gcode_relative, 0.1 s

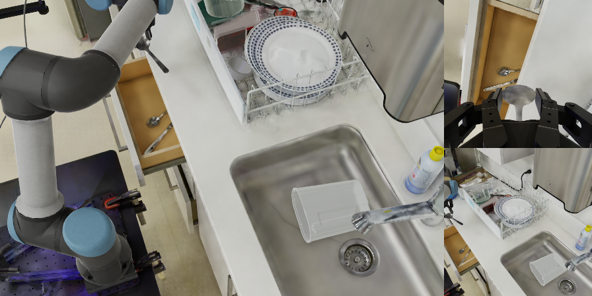R 289 563 133, 6 -22 -97, 96 27 0, 43. Camera 132 -587 1419, 17 47 -86, 94 -34 0

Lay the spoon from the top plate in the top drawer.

G91 G1 X-4.3 Y1.4 Z-3.7 A0.0 B0.0 C0.4 S2.7
